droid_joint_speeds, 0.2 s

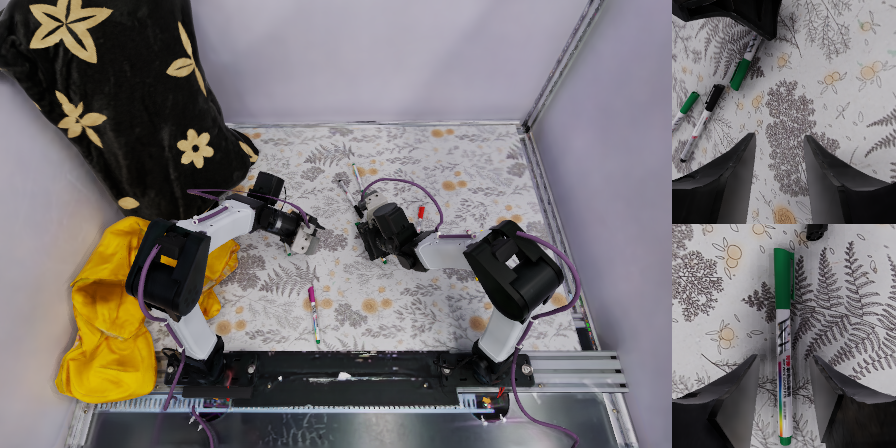R joints 37 101 43 12 4 5, 323 -70 22, 60 37 -71, 52 -85 0, 36. L joints -20 99 57 -23 54 97, 309 70 88, -5 -82 -57, -77 39 -50, 34. Camera -170 11 972, 50 2 -87, 0 -100 -2

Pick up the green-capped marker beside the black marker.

[0.00, 0.00, 0.00, 0.00, -0.01, 0.00, 0.62, 0.00, 0.00, 0.00, 0.00, 0.00, 0.00, 0.58]
